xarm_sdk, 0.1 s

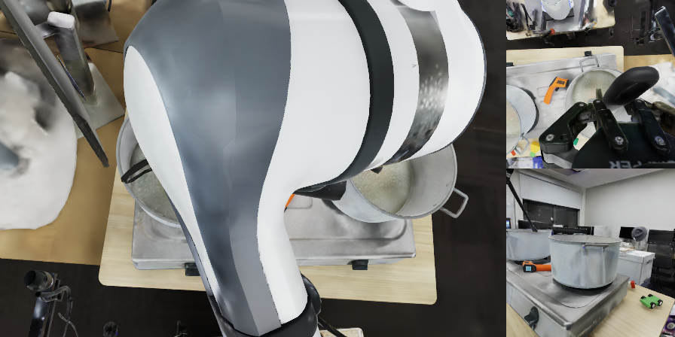R 425 132 533, -22 7 -97, 15 99 4, 34. Camera 306 200 983, 24 -24 -94, -5 -97 23
arm.set_servo_cartesian([425.2, 131.9, 533.0, 177.8, -13.3, 171.7])
arm.set_gripper_position(324)

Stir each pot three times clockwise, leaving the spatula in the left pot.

arm.set_servo_cartesian([445.9, 155.0, 493.9, 175.6, -17.3, 171.7])
arm.set_gripper_position(0)
